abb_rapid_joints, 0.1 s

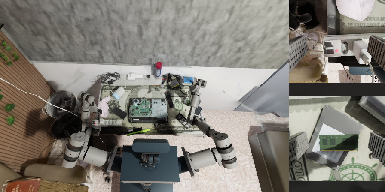R joints -48 100 130 -80 -22 111 70, 554 -389 35, 1 -13 -99, -100 1 -1, 81. L joints 44 92 -100 -108 -21 150 -29, 369 442 111, -1 0 -100, 4 -100 0, 81. Camera -162 29 1341, 51 0 -86, 2 -100 1
T_ROB_R: MoveAbsJ [-48.3,99.8,130.0,-79.6,-22.0,111.0,69.9], vmax, fine, tool0;
T_ROB_R: g_MoveTo 80.6;
T_ROB_L: MoveAbsJ [43.8,92.1,-99.6,-108.4,-21.1,150.0,-28.8], vmax, fine, tool0;
T_ROB_L: g_MoveTo 80.6;

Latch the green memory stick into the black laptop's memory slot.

T_ROB_R: MoveAbsJ [-48.7,99.9,130.1,-79.5,-21.7,110.5,69.8], vmax, fine, tool0;
